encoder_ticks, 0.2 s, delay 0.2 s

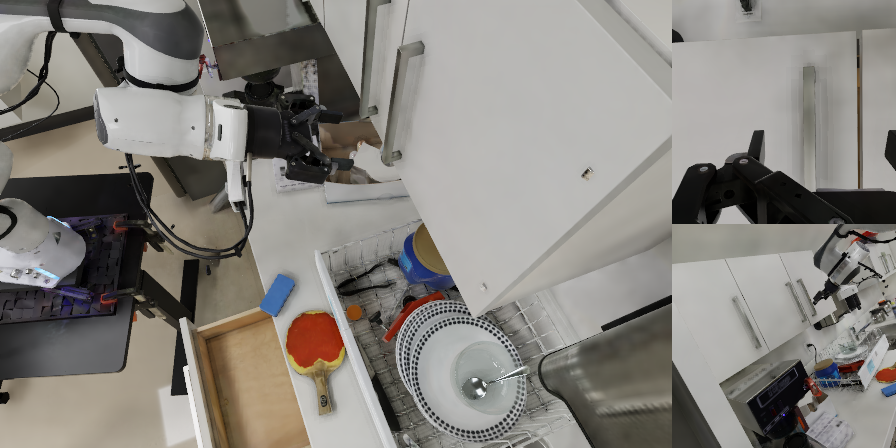R joints -11 3 8 -104 71 173 -75, 758 -91 579, 93 8 -35, -9 100 1, 88. Camera 706 -511 1120, 4 45 -89, 100 -8 0
1925,2086,2140,861,2854,4012,1189,88

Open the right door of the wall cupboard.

1919,2092,2146,870,2860,4016,1179,88
